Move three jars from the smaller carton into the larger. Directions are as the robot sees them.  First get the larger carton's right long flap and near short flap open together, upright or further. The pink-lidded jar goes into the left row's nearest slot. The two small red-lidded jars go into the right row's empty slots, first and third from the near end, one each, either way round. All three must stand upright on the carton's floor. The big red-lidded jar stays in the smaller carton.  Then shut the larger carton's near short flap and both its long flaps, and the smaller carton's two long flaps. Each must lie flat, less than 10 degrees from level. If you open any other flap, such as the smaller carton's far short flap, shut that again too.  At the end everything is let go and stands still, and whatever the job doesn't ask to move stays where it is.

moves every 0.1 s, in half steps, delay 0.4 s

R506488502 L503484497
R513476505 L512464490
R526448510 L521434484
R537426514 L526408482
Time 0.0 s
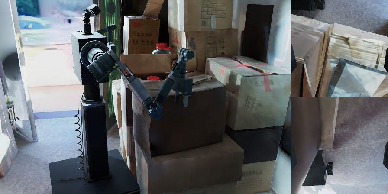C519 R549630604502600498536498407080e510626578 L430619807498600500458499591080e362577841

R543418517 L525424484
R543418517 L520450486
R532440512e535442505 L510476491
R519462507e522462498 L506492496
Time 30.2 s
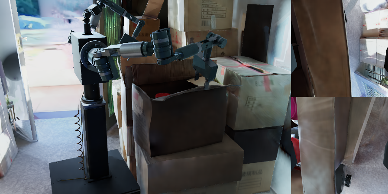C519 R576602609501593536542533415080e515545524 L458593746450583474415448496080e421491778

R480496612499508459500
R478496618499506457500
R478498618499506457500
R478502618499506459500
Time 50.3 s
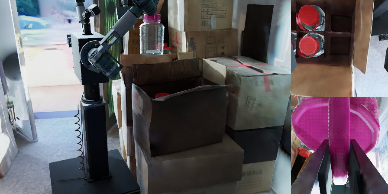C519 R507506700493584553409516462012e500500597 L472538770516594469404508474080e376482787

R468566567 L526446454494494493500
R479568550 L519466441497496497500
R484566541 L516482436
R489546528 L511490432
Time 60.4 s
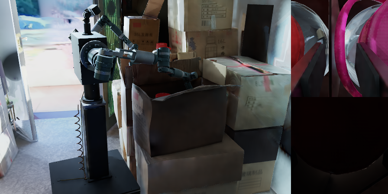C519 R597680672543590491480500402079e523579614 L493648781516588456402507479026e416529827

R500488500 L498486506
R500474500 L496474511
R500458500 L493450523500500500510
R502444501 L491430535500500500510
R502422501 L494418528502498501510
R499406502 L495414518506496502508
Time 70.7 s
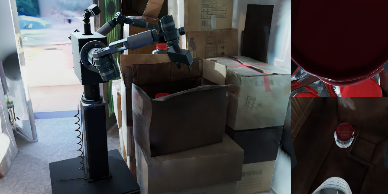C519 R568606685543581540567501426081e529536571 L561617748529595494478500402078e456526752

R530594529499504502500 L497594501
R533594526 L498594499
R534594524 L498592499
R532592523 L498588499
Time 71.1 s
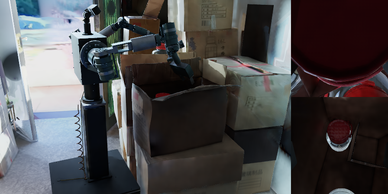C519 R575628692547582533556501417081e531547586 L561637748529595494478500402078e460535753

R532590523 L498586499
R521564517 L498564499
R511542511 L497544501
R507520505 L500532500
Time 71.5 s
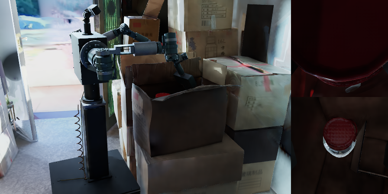C519 R583648698548582532555501417081e531559595 L561656749529595494479500402077e464546754

R499506502 L500528500
L500524500
L500520500
L499516502
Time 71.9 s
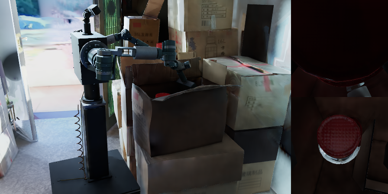C519 R587658700547582532555501417081e530567600 L561667749529595494479500402077e465555754

L499514502
L500508500
hold
hold
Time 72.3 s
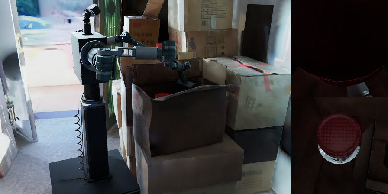C519 R587658700547582532555501417081e530568600 L561672749529596494479500402077e465558755

hold
R502516501 L500500500500500500514
R503532503499502497500
R503554503
R502570507
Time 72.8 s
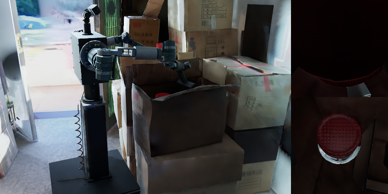C519 R587658700547582532555501417081e530569601 L561672749529595494479501402077e466559755

R500566504 L496498500
R501558503 L490494503
R503548503 L486486503
R501542503 L484482502
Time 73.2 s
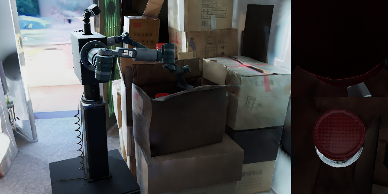C519 R588668701549581531554500416081e528574604 L562672749530595494479501402081e465558755

R507526503 L490460503
R512510509 L499438502
R511502511 L502444501
R508502507 L500460500
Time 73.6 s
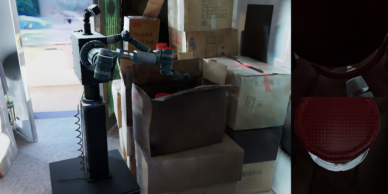C519 R589679702549582531555500416081e526581608 L559670749530595494479501402080e465553755

R505502504500500500477 L500480500
R499502502500500500477 L502494501
R498500499500500500480
R498500499500500500480
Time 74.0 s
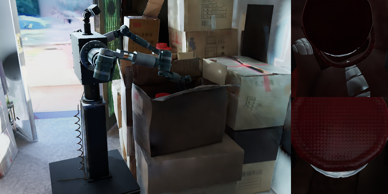C519 R591680703549582531555499416081e524584610 L559660749530595494478501402080e464546755

R500500500500500500480
hold
hold
hold
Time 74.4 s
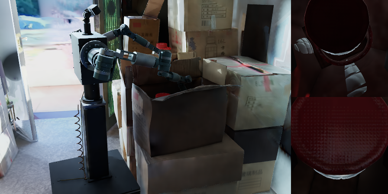C519 R592680704549582531555499416079e523584611 L559658749530595494478501402080e463544755

hold
R500488500 L498484499
R500476500 L498468499
R501460498 L499438502
R503446499 L499412502
R503428499 L499402502
R501410496 L501400503
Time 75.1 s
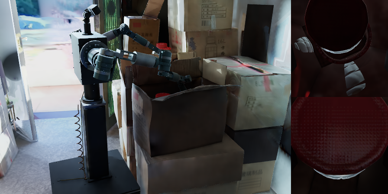C519 R591679703548582531555499417079e524582610 L559655749530595494479501402080e462541755

R502398494 L492402505500504500500
R502392494 L484402509500508500500
R502388494503500499490 L470408516501514498500
R500388496 L457416522503518499500
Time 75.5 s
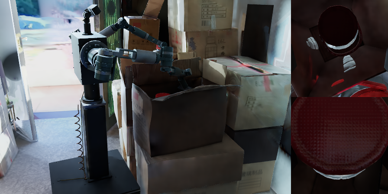C519 R590664703548582530555499416079e527573606 L558635750530595494479501402080e458529755

R495390485502490501490 L444426530502522501500
R490392477500482500490 L434436532500528500500
R481390461501472498490 L429444535499530502500
R473390449503462499490 L425448538501530503500
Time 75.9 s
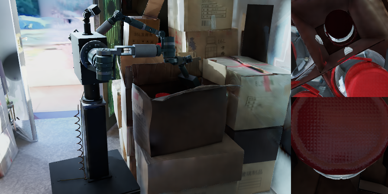C519 R590642701548582531555500416079e530560598 L551617753529595492469501405080e450515759

R469392441503458499490 L426448536500530500500
R465394440501454498490 L427448534500532500500e435460563
R467392440501458498490 L426448536502532501500
R463392445503460499490 L426450536500530500500
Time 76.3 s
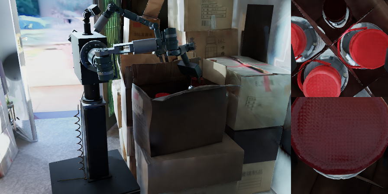C519 R584619694539583541572500431079e532549583 L535605760524596487448501415080e438502769

R459392452502464501490 L425450538499530502500
R459392456503470499490 L426448536499530502500
R452388469503478499490 L426450536502530501500
R445388475501484498490 L426450536502530501500
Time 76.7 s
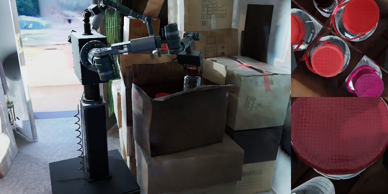C519 R575597681523582552592500460079e531542565 L518595768519597482428501430080e424495781

R442390484501488498490 L429450535500530500500
R440390490503494499490 L431452535500530500500
R438390495 L449464526500522500500
R434392500501498498490 L468476516501514498500
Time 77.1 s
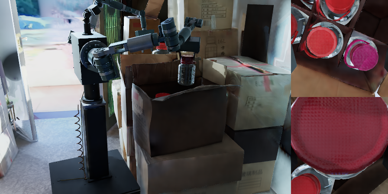C519 R565577674513583555597501476079e528537557 L504586774513597479415500447080e412491789

R429402522501490498490 L484488507500506500500
R421410543503486499490 L497496501
R424438569503478499490
R429462590503472499490
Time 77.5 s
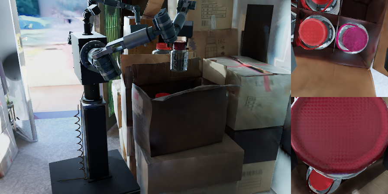C519 R550551672511582556598500481079e523526558 L490577781508597478406500466080e401489796

R432484605504470501490
R436494610504468501490
R438500611502468501490
R436500610502468501490
